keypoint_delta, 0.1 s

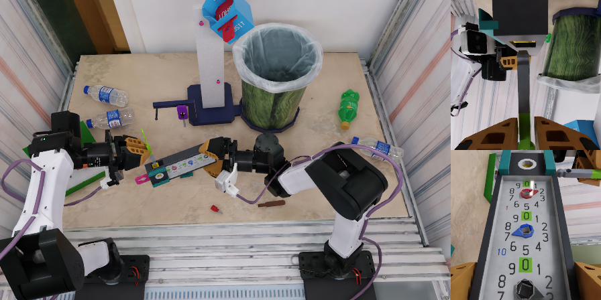R -61 805 430, -99 8 14, -6 -99 16, 68. L -200 711 398, 91 33 26, -33 19 92, 8. Camera 967, 0 87 49, 100 1 0

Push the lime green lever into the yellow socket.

R500500500498460506502541493 L501501500502499494498501505
